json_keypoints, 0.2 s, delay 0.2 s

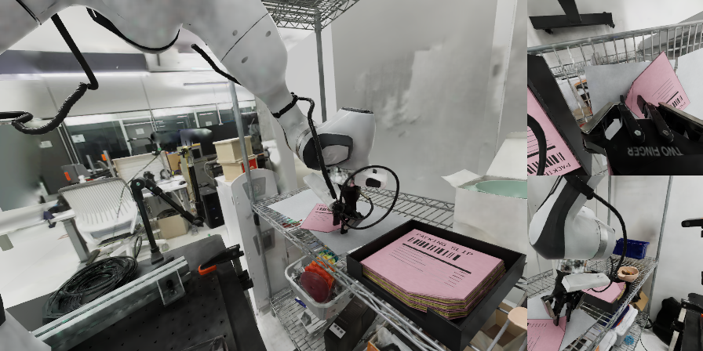R 675 145 22, 4 26 -97, 13 96 26, 35. Camera 308 -266 342, 32 92 -23, 92 -36 -16
{"arm": {"points": [670.2, 114.1, 137.7, 671.0, 119.0, 14.7, 678.1, 171.5, 29.1]}}

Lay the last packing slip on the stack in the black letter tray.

{"arm": {"points": [671.5, 113.8, 139.1, 674.5, 135.3, 20.7, 677.1, 154.7, 26.0]}}
